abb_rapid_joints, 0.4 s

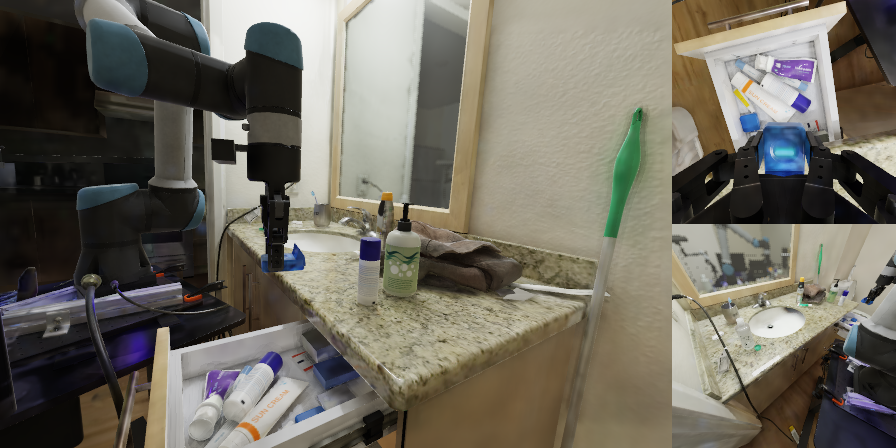R joints -277 -80 109 -119 -90 117, 529 72 107, 1 0 -100, -83 56 0, 39. Camera 846 -189 217, -61 78 -15, 79 62 4
MoveAbsJ [-276.9,-80.1,109.0,-119.0,-89.8,117.1], vmax, fine, tool0;
g_MoveTo 38.8;

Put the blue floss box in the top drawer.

MoveAbsJ [-280.4,-80.3,109.9,-119.7,-89.8,113.6], vmax, fine, tool0;
g_MoveTo 0.0;
